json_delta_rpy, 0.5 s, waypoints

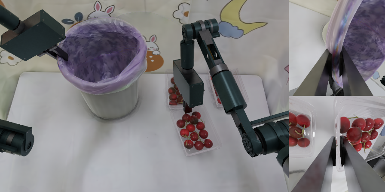R 503 -139 110, -35 -13 -93, -87 -32 38, 6. L 555 265 277, 12 -46 -88, 23 -85 47, 8. Camera 63 -33 942, 49 5 -87, 10 -100 0

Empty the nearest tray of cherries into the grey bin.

{"right": {"position": {"x": -0.7, "y": -0.6, "z": -1.3}, "rotation": {"roll": 0.1, "pitch": 0.3, "yaw": 0.1}, "grip": 0.04}, "left": {"grip": 0.04}}
